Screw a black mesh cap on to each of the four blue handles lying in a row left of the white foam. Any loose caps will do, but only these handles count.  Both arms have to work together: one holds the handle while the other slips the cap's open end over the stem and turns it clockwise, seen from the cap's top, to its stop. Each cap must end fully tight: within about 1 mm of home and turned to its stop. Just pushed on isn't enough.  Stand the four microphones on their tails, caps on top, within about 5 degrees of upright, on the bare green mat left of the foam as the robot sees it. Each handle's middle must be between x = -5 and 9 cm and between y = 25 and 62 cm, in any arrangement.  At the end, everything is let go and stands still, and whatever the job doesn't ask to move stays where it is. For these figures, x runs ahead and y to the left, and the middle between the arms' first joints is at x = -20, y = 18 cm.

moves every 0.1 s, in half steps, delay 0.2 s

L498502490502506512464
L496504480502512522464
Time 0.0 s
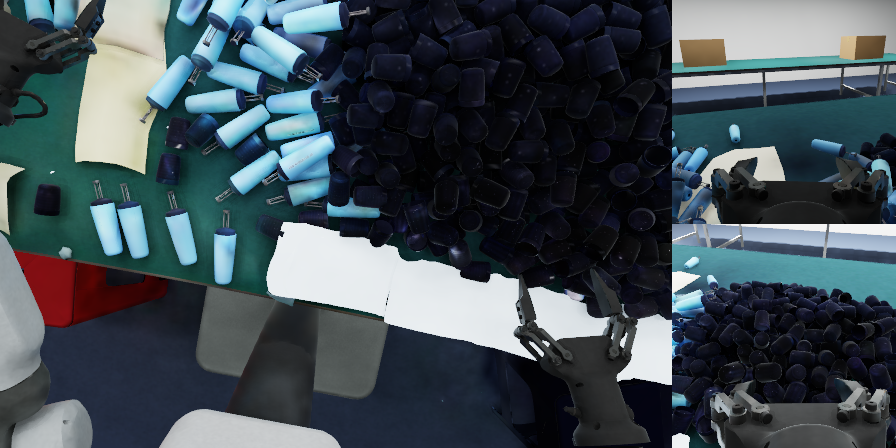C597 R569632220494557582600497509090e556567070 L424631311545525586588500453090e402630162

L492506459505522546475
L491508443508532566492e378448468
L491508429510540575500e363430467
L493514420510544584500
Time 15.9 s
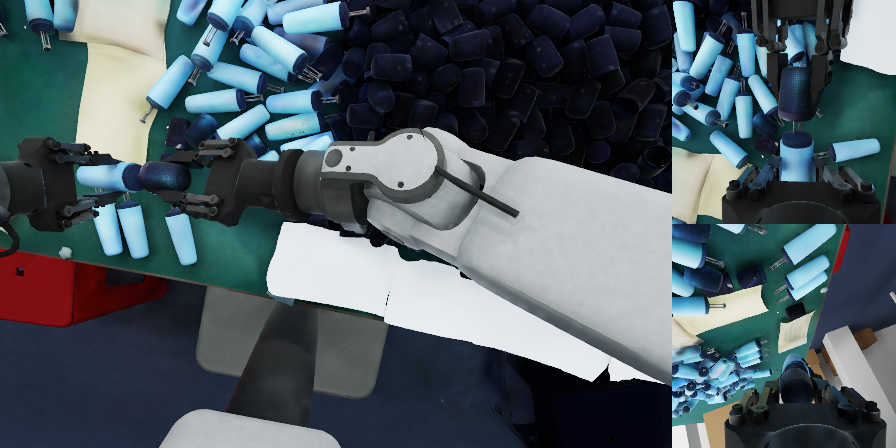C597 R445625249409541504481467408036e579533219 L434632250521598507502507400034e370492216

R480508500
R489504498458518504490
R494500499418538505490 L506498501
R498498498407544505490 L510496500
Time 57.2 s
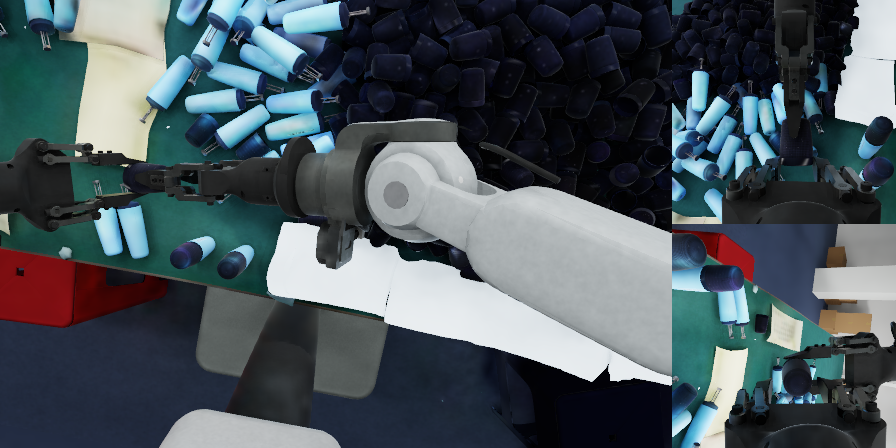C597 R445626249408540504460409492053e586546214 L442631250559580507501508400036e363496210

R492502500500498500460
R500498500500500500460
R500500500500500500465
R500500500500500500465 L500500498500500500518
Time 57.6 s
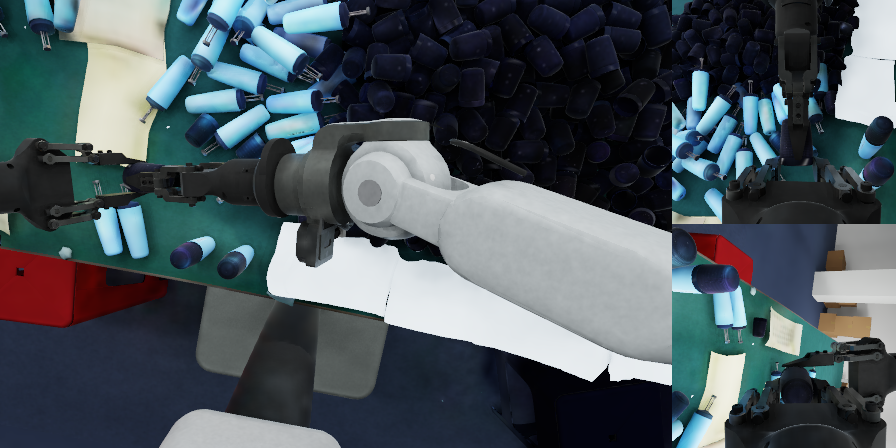C597 R441627249408540503460409491035e583547217 L442631250559580507501508400036e363496210

R500500500500500500465 L500498500500500500518
L500498500500500500516
L500500498500500500505
hold
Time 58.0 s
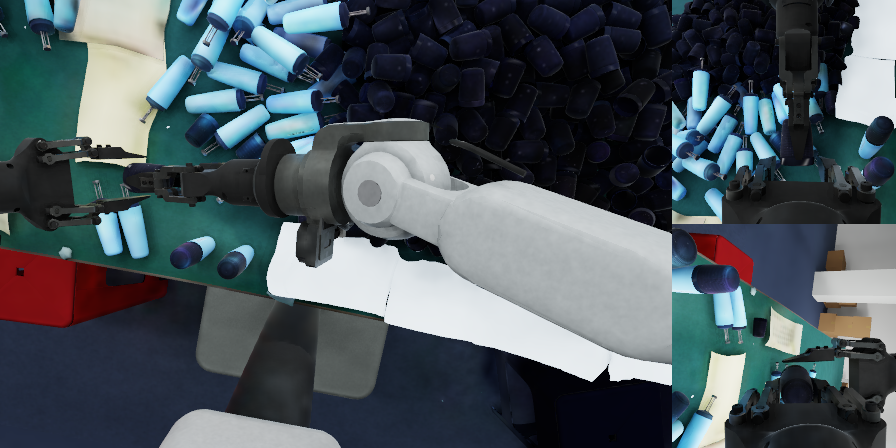C597 R441627249408540503460409491035e583548217 L442631250559580507501508400050e363495210

hold
hold
R516492501 L494502501
R531486500502498500490 L486506501
R549478503522490500490 L471520495490484502500
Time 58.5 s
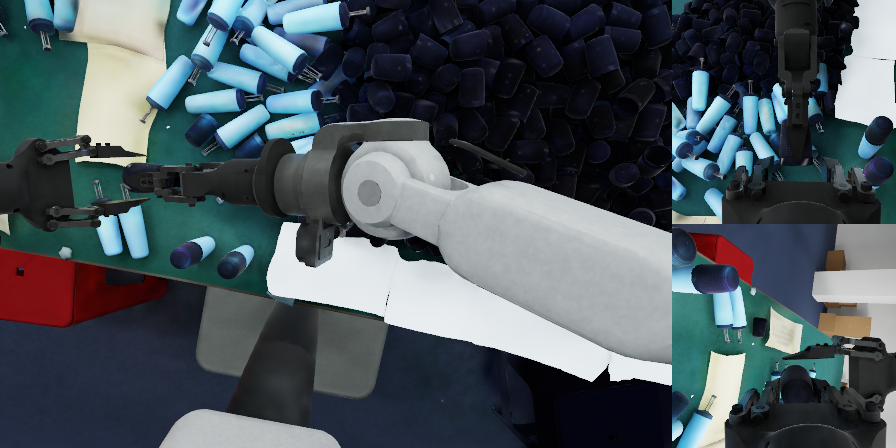C597 R441627249408540503460409491035e583548217 L442631250559580507501508400053e363495210

R563474500540484498490 L461530489480470504500
R562476505567474498490 L456544474465446509500
R552478506589462497490 L456554463451424511500
R543482502591460497490 L460558453445418510500e464544493
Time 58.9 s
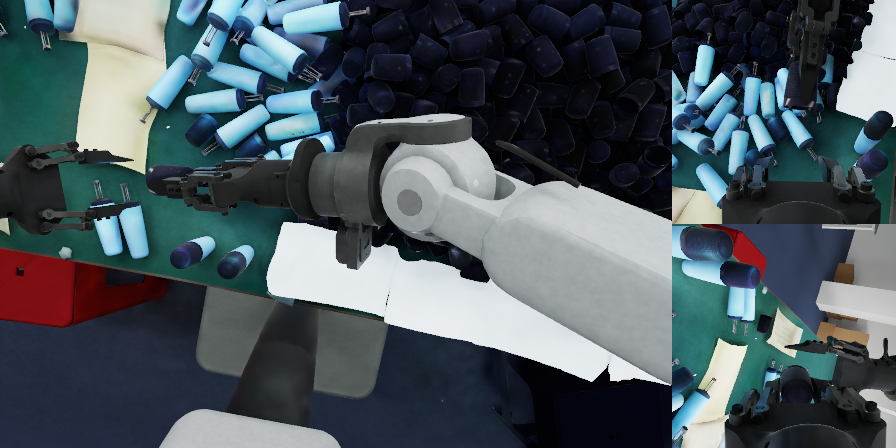C597 R451623248408540502462414466035e589543211 L435635248556583508518497402053e361497209

R539484501587462498490 L459560453443414513500e455556488
R528490499561474499490 L453564456446412514500
R518494501536484499490 L445568457448414516500
R510498498516492499490 L440568463452420517500
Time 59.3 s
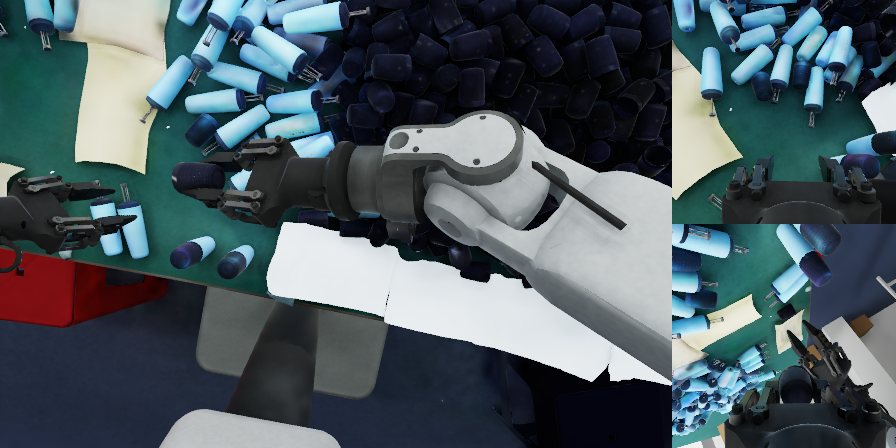C597 R459619249409540502478455413035e594539206 L426647238543590505574468440053e355505209

R504500499 L439566467456424516500
L455548478468446512500
L469534488479468508500
L486516499493486503500
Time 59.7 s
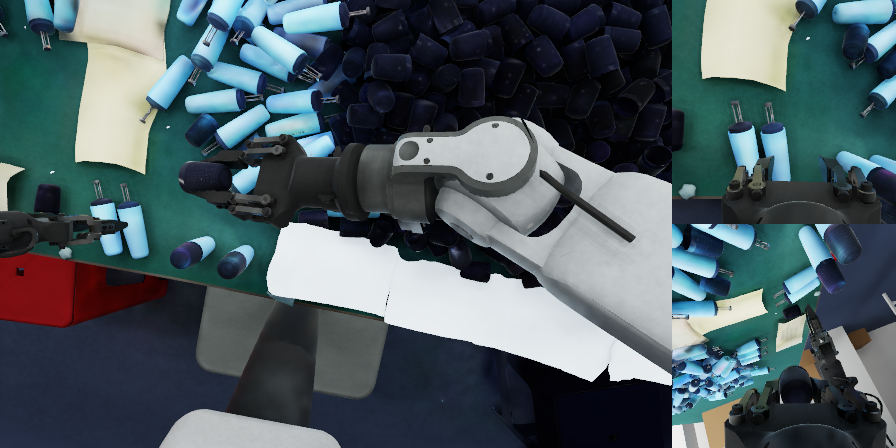C597 R460618249409540502483466408035e595538204 L415660230532595494595468503053e352514211

L494506499
hold
hold
hold
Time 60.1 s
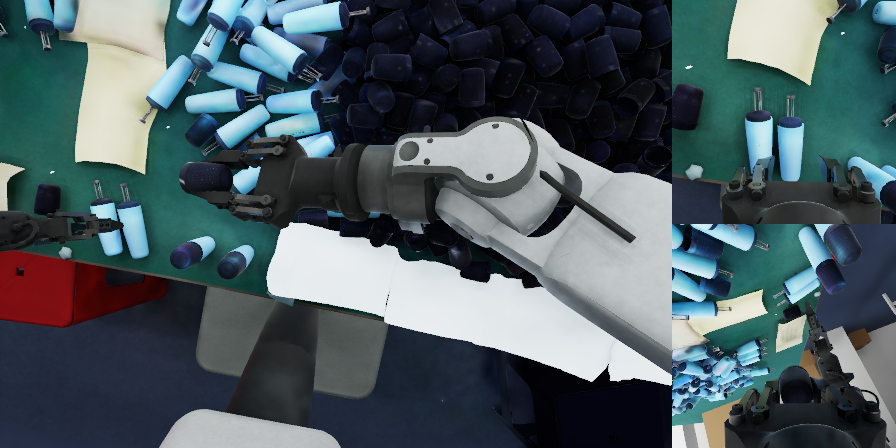C597 R460619249409541502483466408035e595538204 L412663229530595492595471514053e352517213

L505516505495500507500
L510530508490500514500
L518546511489502516500
L518560509487504519500
L514550501492502512500
L508536499e501540516
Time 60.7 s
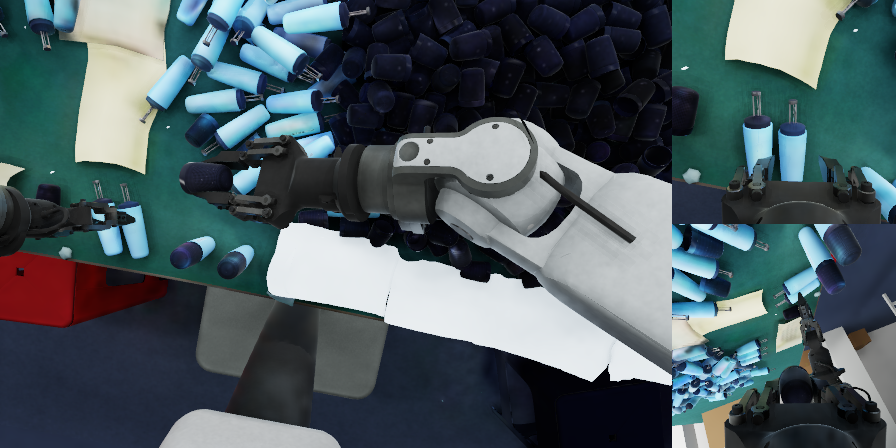C597 R460619249409541502483466408035e595538204 L414669230522597486597480515053e355521220

L503528493e485538497
L506526497
L504520499
L502516498
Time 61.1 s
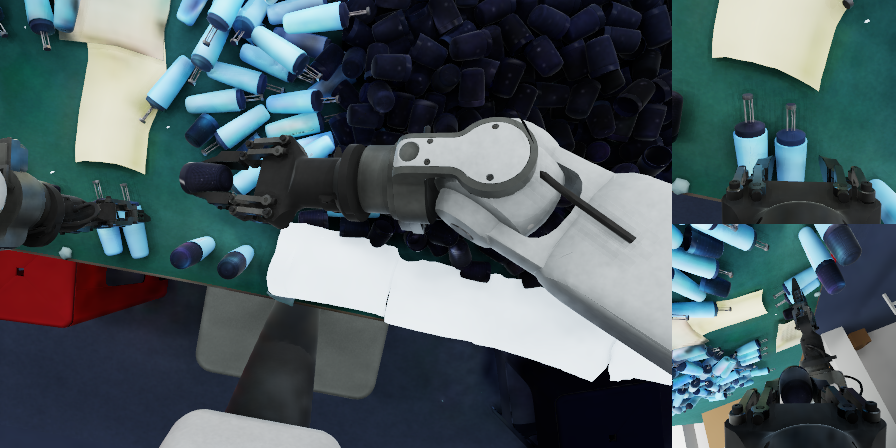C597 R460619249409541502483466408035e595538204 L416677230517597483598486515053e359529228

L500508500500502500460e486518490
L498504500500502500460e481518483
L502502502500498498460
L502500502500498500467
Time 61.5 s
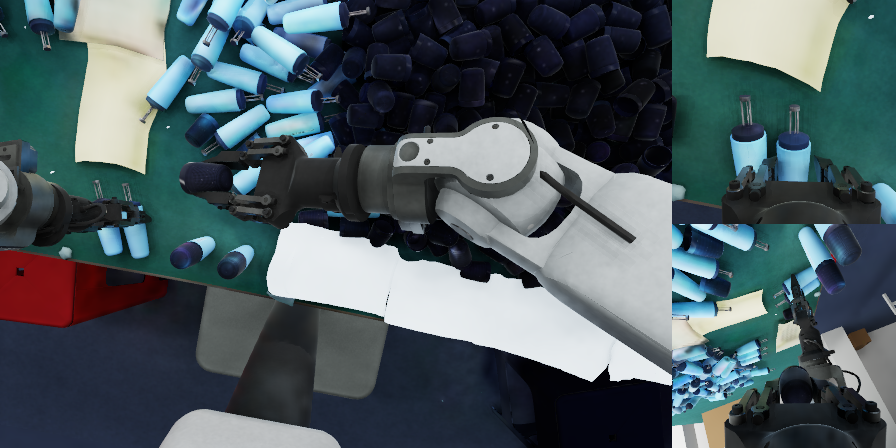C597 R460619249409541502483466408035e595538204 L416680229517597483598486514038e358533228

L500486500500500500467
L500472500500502500467
L508448509508514499490e470484459
L515430515516528497490e468476451
